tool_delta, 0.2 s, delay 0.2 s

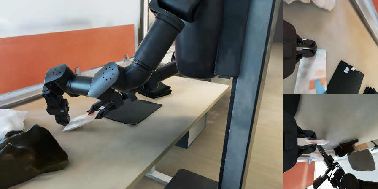R -238 491 1041, -79 45 -40, -48 -88 -3, 17. L -366 531 1030, -2 86 50, 100 1 4, 0. Camera 544, 0 35 94, 100 0 0

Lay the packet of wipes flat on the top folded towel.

R500503499500500500483 L510497478500500500500
